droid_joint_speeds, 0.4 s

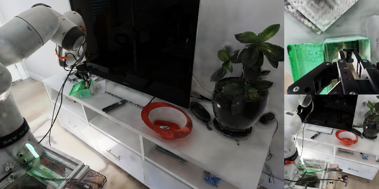R joints -4 70 38 -80 -58 142 -151, 654 335 67, 15 7 -99, 45 -89 0, 18. Camera -173 -640 685, 72 44 -54, 48 -88 -8

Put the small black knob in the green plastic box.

[0.01, 0.08, 0.00, 0.06, -0.04, 0.01, 0.01, 1.00]
